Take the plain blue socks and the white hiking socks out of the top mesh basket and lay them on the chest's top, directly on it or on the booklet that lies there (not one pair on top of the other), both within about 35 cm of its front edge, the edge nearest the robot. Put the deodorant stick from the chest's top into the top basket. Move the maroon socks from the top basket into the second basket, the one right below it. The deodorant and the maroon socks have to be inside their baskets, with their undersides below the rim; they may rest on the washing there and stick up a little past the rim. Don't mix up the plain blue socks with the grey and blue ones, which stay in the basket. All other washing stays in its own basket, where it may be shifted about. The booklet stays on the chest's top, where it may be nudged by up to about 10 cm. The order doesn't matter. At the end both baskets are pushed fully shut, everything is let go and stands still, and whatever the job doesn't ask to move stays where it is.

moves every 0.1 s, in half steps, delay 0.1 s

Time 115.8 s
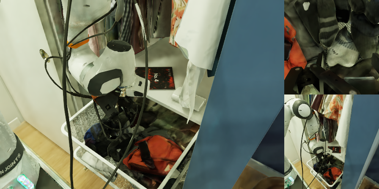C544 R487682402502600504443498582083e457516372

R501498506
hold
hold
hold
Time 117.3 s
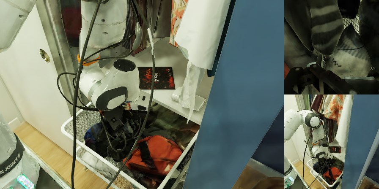C544 R490701405503600505445498583083e467535381

R500500500
R500500500500500500504
R487500489498500504512
R491502491498500502520
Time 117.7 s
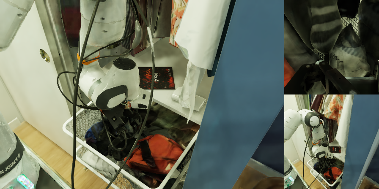C544 R491700406504600505444498583066e466534380

R496500498500500502514
R498498500500500502506
hold
hold
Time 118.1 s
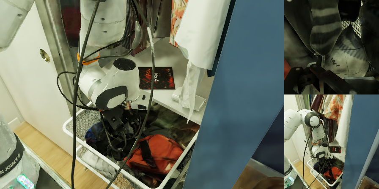C544 R490701405503600504444498583083e467534380

hold
hold
hold
hold
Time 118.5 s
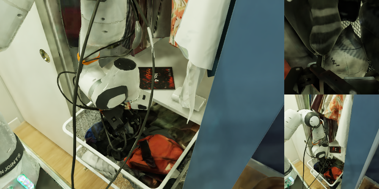C544 R490700405503600505444498583083e467534380

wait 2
R504500504500516500500
R507498507500532500500
R511498511500536502500
R511498511500534502500
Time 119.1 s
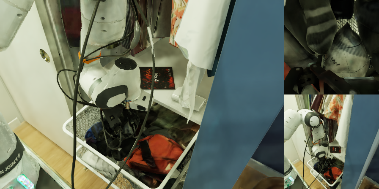C544 R491700406503600504458497591083e467534380

R507506507500520502500
R502514502
R500520502
R504520502
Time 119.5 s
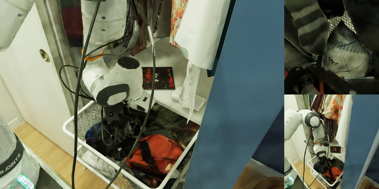C544 R492701407502600504469497595083e467534381

R504518502
R502518502
R502514502
R502514502
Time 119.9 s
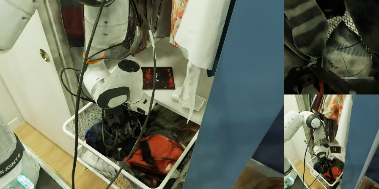C544 R492704407502600504469497595083e468537382

R504514502
R504514502
R504508500
R502502500
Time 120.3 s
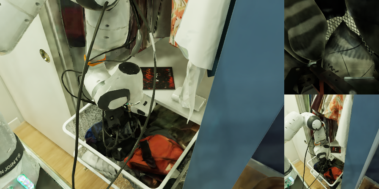C544 R492707407502600504469497595083e468540382

hold
hold
R502502500500498498460
R502502500500500498460
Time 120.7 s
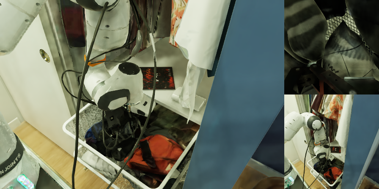C544 R492707407502600504469497595082e468540382

R502502500500500500460
R498502500500500500460
R500502500500500500460
R500502500500500500460
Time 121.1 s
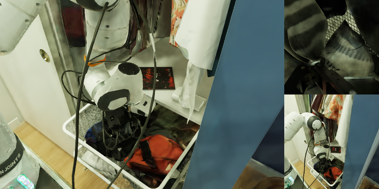C544 R492707407502600504469497595073e468539382

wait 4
R498478498
R496456496
R491438489500492500490
R488436485498486500490
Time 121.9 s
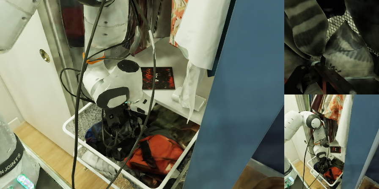C544 R492702407502600504467497594073e467536381

R484444480498482500490
R484444482498480500490
R489464489500488500490
R497486494
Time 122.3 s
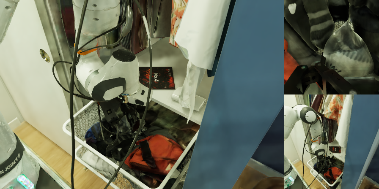C544 R489691404502600504456497590073e463525377

R500504498
hold
R502496502
hold
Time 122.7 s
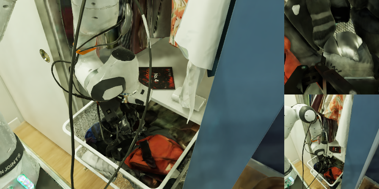C544 R489691403502600504455498590072e462524376

hold
hold
hold
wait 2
R496446498500486500490
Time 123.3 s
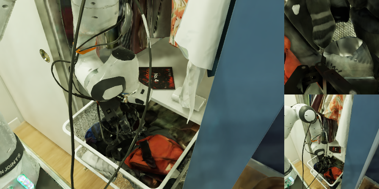C544 R489690403502600504455497589072e461522375

R493390493498472498490
R490352497498480498490
R489362509498494500490
R494386538500498500490
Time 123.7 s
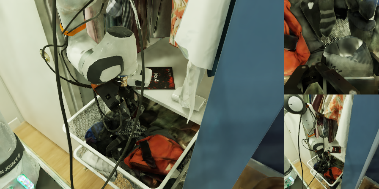C544 R488668404503600504444498583071e448507365

R501392550
R505426585511488489490
R508460615520478480490
R507500631525476476490
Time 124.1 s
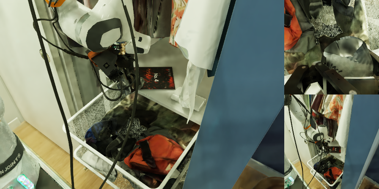C544 R488648418508599510438497578071e436498356

R511506632522478478490
R516514598518486484490
R512530562511494491490
R509534531505498494490
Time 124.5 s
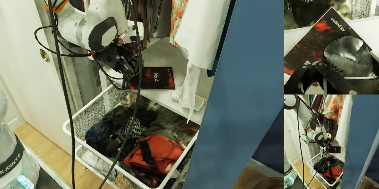C544 R490650441518595526428495569070e439503367

R507528527504500496490
R504516517
R505512509
R502504504500500498518
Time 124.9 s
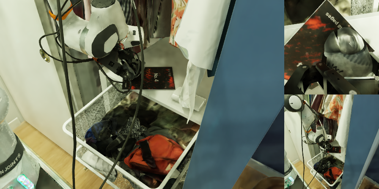C544 R491655445520594528427495568070e441508373

R499502506500500498518
R500502504500500498518
R502502502502500500512
R504502500
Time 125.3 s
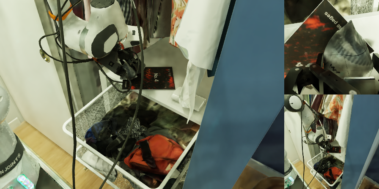C544 R491655445520594528427495568086e441508374

hold
hold
hold
hold
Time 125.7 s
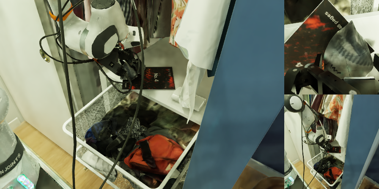C544 R491655446520594529427495568088e441508373

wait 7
R490454483
R481408466
R488420444494514499500
R499468450492522497500
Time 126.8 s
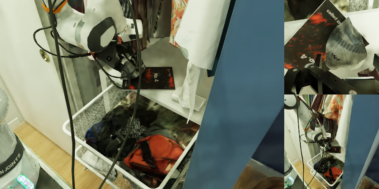C544 R490644441521593529428494569088e437502367

R512510461492526495500
R514502465494524495500
R520492446492530495500
R513494455494524495500
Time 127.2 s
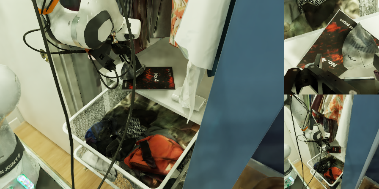C544 R492643432528594520442500582088e427499365

R516502441491534493500
R530506425489548493500
R535504415487552491500
R546510442495550487500
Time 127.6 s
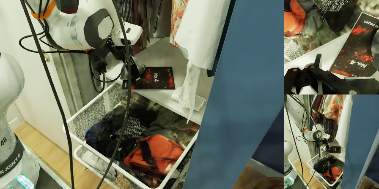C544 R497643419535594504469507595088e419500368

R562516460502550484500
R580522486506550481500
R585524499508548479500
R584524505508546479500
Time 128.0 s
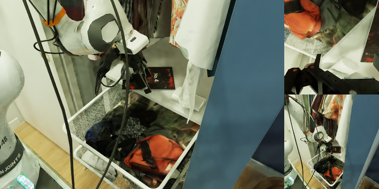C544 R511646412545589491507507600088e414508381

R582524500508546479500
R566520503508538483500
R554516504507530487500
R532510501505520492500
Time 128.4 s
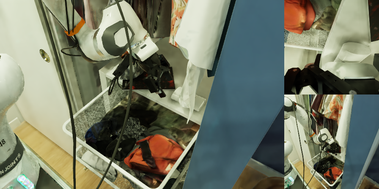C544 R527651412554582481537497593088e414522395

R520504500502514496500
R508500501500508498500
hold
hold
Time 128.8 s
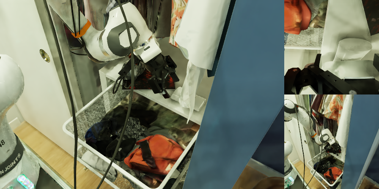C544 R531652412554581478544495590088e415527398

hold
hold
R525522509
R552546517
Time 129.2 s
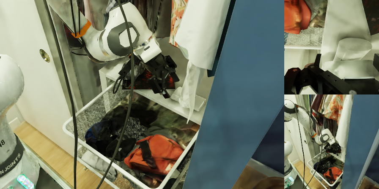C544 R532652412554581478544495590088e415528399

R553550511
R532534501
R502510500
R498506502
